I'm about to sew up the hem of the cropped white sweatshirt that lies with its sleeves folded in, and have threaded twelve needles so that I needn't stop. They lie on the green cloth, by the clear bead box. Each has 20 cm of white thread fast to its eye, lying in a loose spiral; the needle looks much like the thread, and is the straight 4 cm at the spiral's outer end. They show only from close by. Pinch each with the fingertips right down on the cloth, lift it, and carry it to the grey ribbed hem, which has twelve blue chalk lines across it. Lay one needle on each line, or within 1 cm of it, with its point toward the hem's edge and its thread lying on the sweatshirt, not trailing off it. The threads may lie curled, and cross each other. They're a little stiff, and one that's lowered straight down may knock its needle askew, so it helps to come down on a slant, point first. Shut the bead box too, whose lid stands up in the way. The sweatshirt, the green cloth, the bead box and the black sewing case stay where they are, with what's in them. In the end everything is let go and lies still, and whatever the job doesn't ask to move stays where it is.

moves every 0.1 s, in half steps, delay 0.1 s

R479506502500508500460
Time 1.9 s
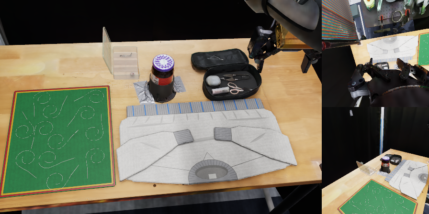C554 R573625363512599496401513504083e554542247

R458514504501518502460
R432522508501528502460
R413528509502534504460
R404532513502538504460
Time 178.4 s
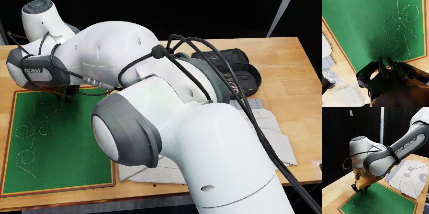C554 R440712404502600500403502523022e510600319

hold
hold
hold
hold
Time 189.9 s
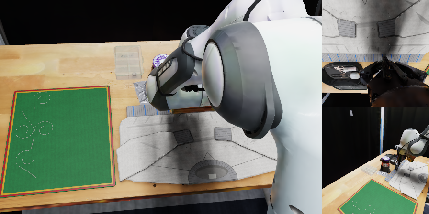C554 R532709399499599515401501488000e544563309

R504518509
R505516507
R504510505
R503504503
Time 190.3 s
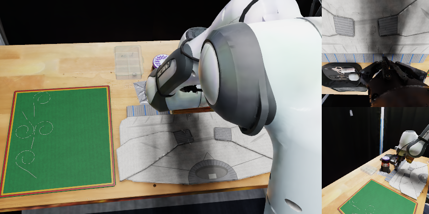C554 R532711400499599515401501488000e544565311

R505500502
R505496502
R504496500
R504498498
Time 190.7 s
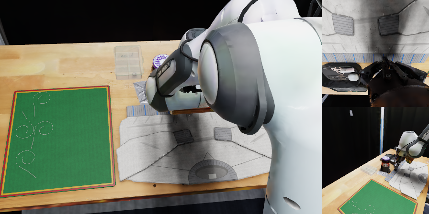C554 R532712401499599515401501488000e544566312

R503498497
R503498497
R500498496
R500500496
R500500496
R500500496
R500498496
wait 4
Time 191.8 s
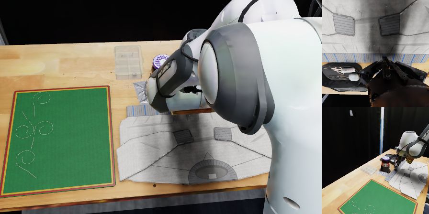C554 R532712401499599516401501488000e544566312

hold
hold
hold
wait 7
R500500500500500500522
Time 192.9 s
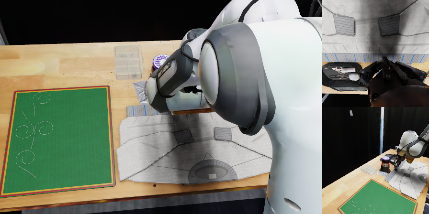C554 R532711401499599516401501488000e544565312

R500500500500500500521
R500500500500500500519
R500500500500500500510
R496478495
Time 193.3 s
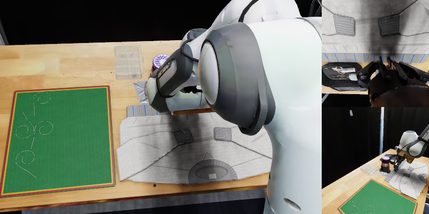C554 R532711401499599516401501488021e544565311

R492458490498496501500
R465432473493486499500
R439414456487476499500
R419406444484470498500
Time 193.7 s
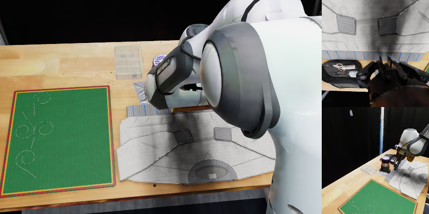C554 R530706400499599515401501484022e544562308

R410406439483466496500
R418418443485466495500
R429430449486466493500
R436448455488460492500
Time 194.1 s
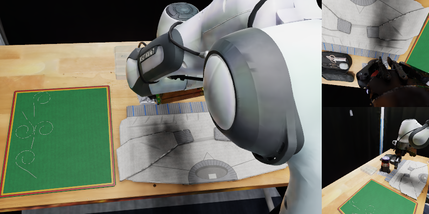C554 R515693392497600508405499469022e542556299

R437460461490456491500
R438472469493450492500
R436482476494446491500
R439490484494444491500
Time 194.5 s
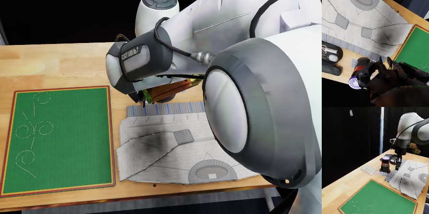C554 R504687385498600503415499448022e541553294

R442498489497444493500
R445504497498444494500
R446512500498444494500
R445518503498444494500
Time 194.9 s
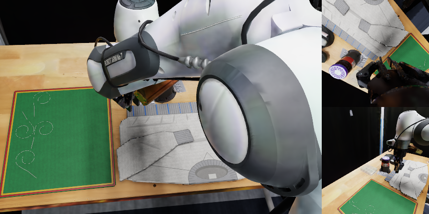C554 R494686381498600501433500426022e539553293

R444522506500442494500
R442526506500442496500
R440526507498444496500
R438526508498444496500
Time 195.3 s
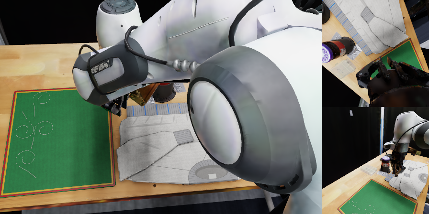C554 R486688378499600501457500410022e537554295

R439526510501444497500
R437526510501444497500
R437524510501444497500
R435524511501442497500
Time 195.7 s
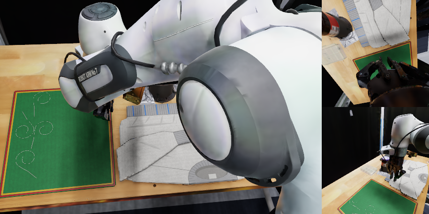C554 R477690376499600501484500401022e535556297

R435524511501442497500
R435526509501444497500
R435526509499444498500
R435526509499444498500
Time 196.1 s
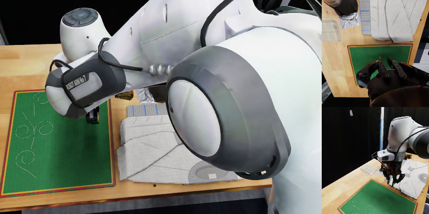C554 R468693374499600501514501401022e532559300

R435526509499444498500
R435526509501444497500
R435526509501444497500
R434526507499444498500
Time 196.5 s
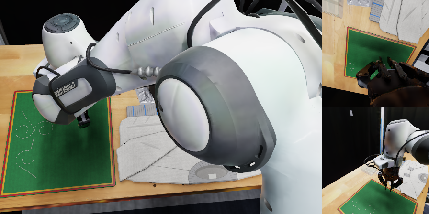C554 R460695372499600501542501409022e530562303

R434526507499444498500
R434526507499444498500
R435526509501446497500
R432526508501446497500
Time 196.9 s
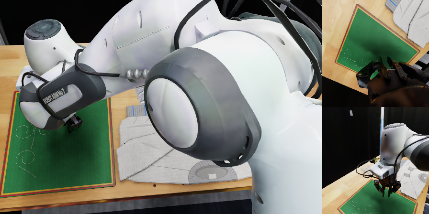C554 R451698369499600500566501425022e527566306

R432526508499446498500
R432526508500444500500
R432528508500444500500
R435528509500446500500
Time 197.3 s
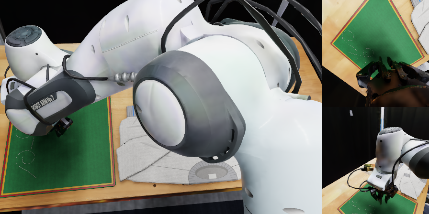C554 R442701367499600500585501448022e524570309

R434528507500446500500
R434528507500446500500
R434528507502448499500
R449524512502464499500
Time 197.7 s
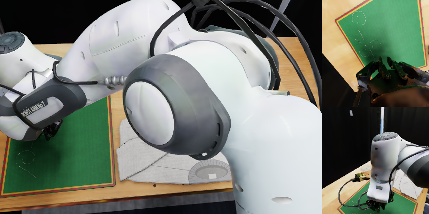C554 R434704364499600500597501475022e520575311

R457526515502472499500
R466526518500476500500
R469526519500480500500
R471526518500482500500
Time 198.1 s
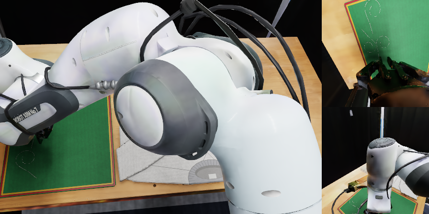C554 R428706363499600500600501491022e518579313

R475522519502488499500
R477522518502490499500
R482522518502494499500
R482524518500494500500
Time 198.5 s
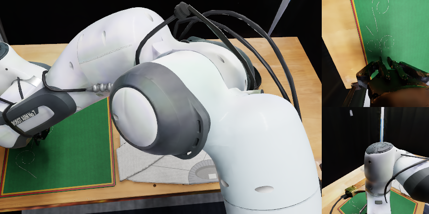C554 R426709362499600500600501499022e516582314

R484522519
R487518521
R489514520
R489510522
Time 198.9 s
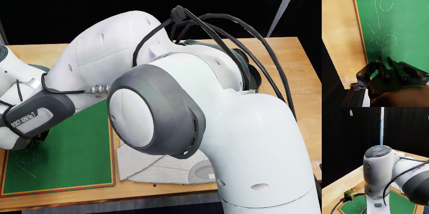C554 R425711362499600499600501501022e515584315

R491506521
R491506521
R490506519
R492508516
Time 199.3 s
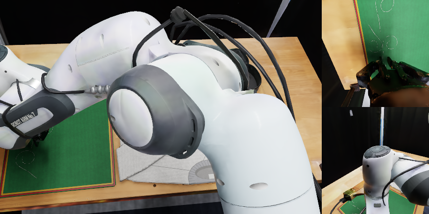C554 R425711363499600499600501502022e515584315

R494506511
R498504505
hold
hold
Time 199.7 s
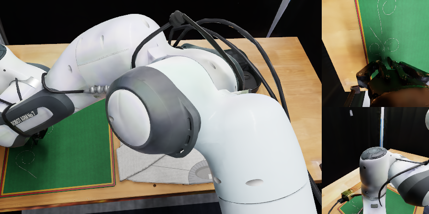C554 R423712365499600500600501502022e515587316

R504496498
R504498498
R503498497
R503498497
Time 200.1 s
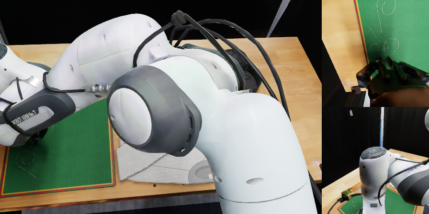C554 R423712365499600499600501501022e515587317

R503498497
R503498497
R504498498
R504498498
R504498498
R504498498
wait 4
R502504499
R501510502
R501518502
R499522503
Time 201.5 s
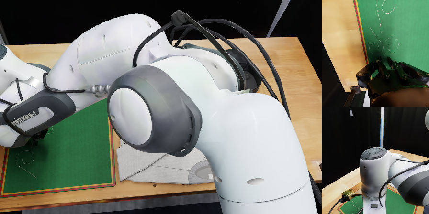C554 R424712364499600499600501501022e515587317

R498526505
R496530506
R493528505
R491524506
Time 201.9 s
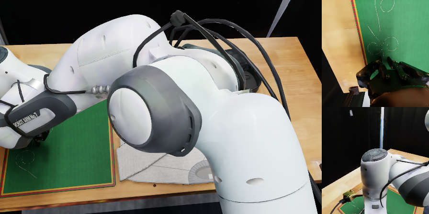C554 R425714364500600499600500501022e515587317

R491524506501500502478
R491524506501500502478
R491524506501500502481
R493524505501500502490
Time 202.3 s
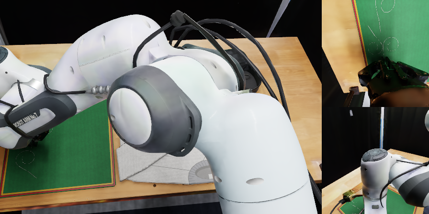C554 R424714364499600499600501501005e515587317

R497524503
R497524503
R497524503
R497524503
R497524503
R497524503
R497524503
R497506503
R499488503
R499452503500512500500
R497416503500522500500
R505370502500534500500
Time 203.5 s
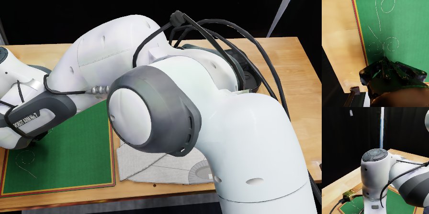C554 R424713365499600500600501499000e515586316

R514336497499542498500
R516362491497532499500
R538362482497536499500
R557368475496542500500
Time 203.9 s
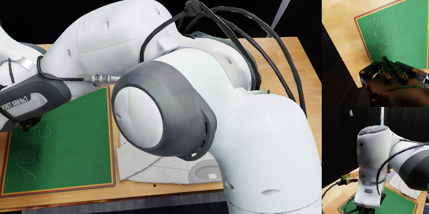C554 R424696367499600502598502481000e518578312

R577364473496550500500
R592358471496552500500
R593362469496548500499
R590372466497544497500
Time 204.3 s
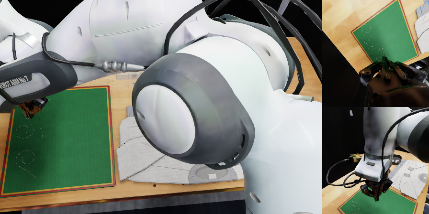C554 R432679368498600502591502458000e524567305

R578390464497538497500
R565408463497534499500
R550428464496526500500
R540442466496520500500
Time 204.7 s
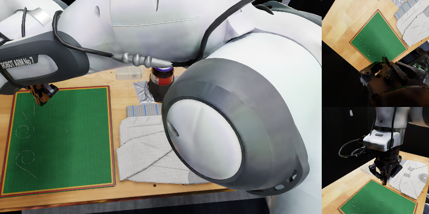C554 R442665367500600502580501440000e530557296

R527460472496512502500
R515472474496506502500
R509478475
R504480477
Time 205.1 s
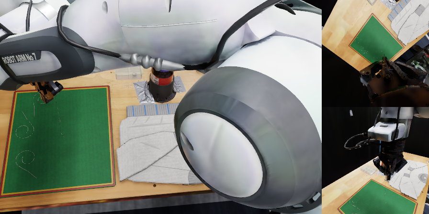C554 R446661366500600502576501435000e532554292

R502480480
R502480480
R504480483
R505486487
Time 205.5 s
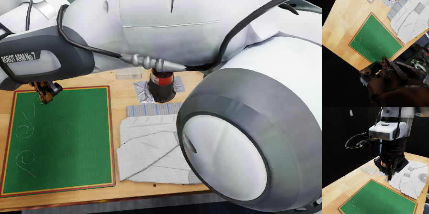C554 R445660364499600501576501435000e533553291

R504492494
hold
hold
R499504503
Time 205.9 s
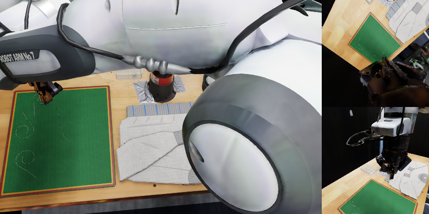C554 R446658363500600501575501434000e533552289

R499502503
R496502502
R496502502
R496502502
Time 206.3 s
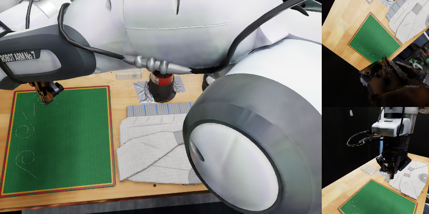C554 R447658363500600500576501435000e534552289

R496502502
R496502502
R496502502
R496502502
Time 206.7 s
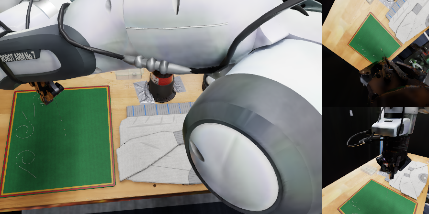C554 R447658363500600500576501435000e534552289

R496502502
R496502502
R496502502
R496500502
R494500502
R494498502
R494498502
R497498503
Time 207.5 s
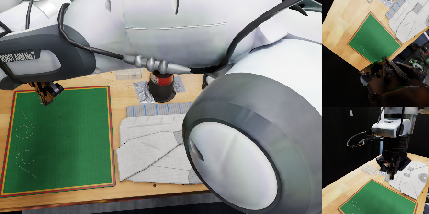C554 R446659363499600500576500435000e533552290

hold
hold
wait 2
R521500498500512500499
R540500497500526500499
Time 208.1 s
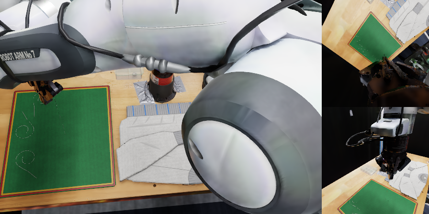C554 R446658363499600500576501435000e534552290

R567500494502542499499
R590500494503552497499
R604496490506556498499
R607492487506558498499
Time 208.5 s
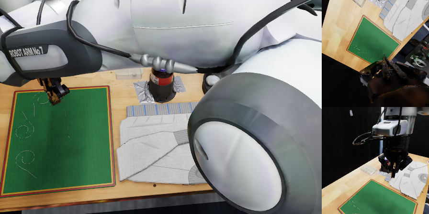C554 R454660363499600498561499421000e536551287

R610492483506560498499
R609492482507560497500
R609494482507560497499
R607494482508560499499
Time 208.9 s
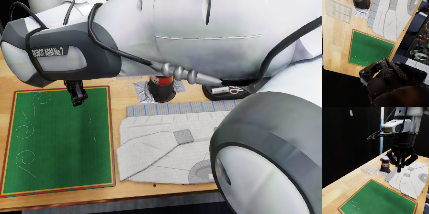C554 R465659363499600497540498408000e539548281

R607494482508560499499
R607494482508562499499
R609494482506562498499
R607494482506562498499
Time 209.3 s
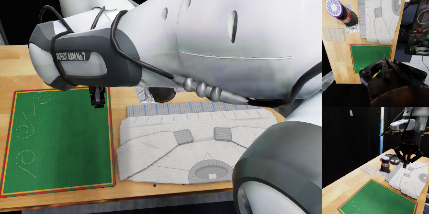C554 R478659362499600498512498401000e542545274

R607496482506560498500
R605496483507560497499
R605496483507560497499
R603496482507560497499
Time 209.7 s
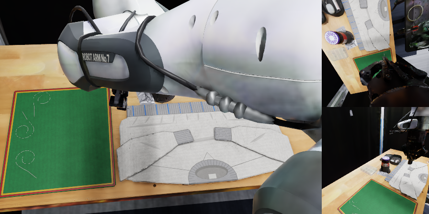C554 R492659361500600497484497401000e544543267

R601498483508560499499
R597500484508560499499
R591506491506562500499
R587510495506562500499
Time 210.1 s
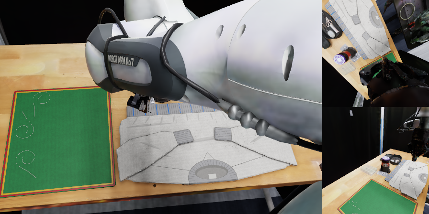C554 R504659360499600498457498410000e546542261

R576520501506562500499
R568528509506560500500
R556538516506560500499
R547546524507560501499
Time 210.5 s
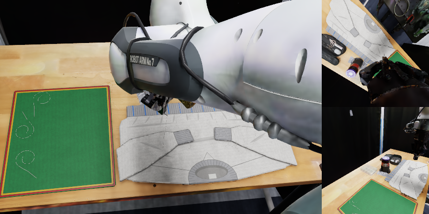C554 R514662362499600500433499426000e546542260

R535558533507560501499
R527566541507560501499
R523574547507558501500
R521576552508556499499
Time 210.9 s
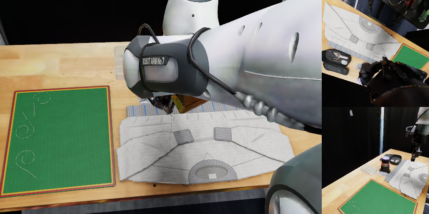C554 R518669367497600503414499449000e547543266

R520580554508548499499
R518580560511542500499
R517578562511532500499
R516578565511528500499
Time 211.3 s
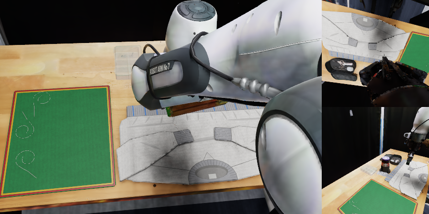C554 R521680375497600508404500470000e548545278

R516578565512524502499
R516580567512522502499
R515580568511518500499
R508580568509516501499
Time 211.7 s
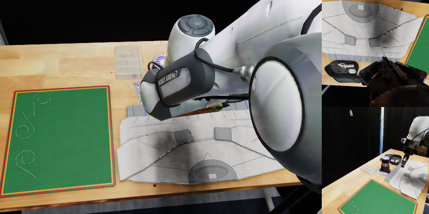C554 R523691384498599514402500482000e550550291

R499576565506510500499
R494566561504506500499
R493554552
R495544545
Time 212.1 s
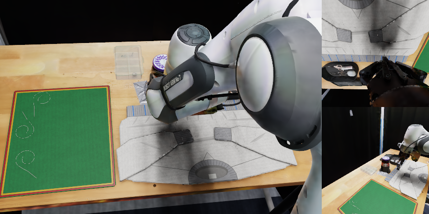C554 R524702392498599516401500486000e551558303

R495536536
R497530529
R497524525
R498520520
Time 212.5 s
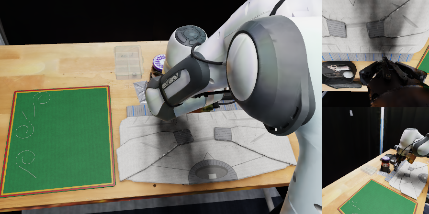C554 R523707398497599516401499487000e551563309

R500518515
R500520511
R501520508
R502518506
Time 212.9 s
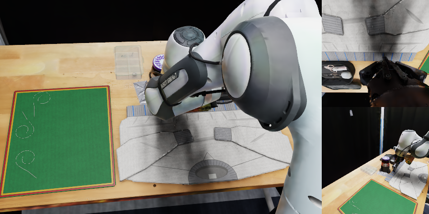C554 R522710400497599516401499487000e550565312

R502512504
R501508502
hold
hold
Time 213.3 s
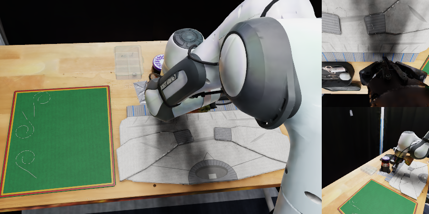C554 R522711400497599516401499487000e550566313

hold
hold
hold
hold
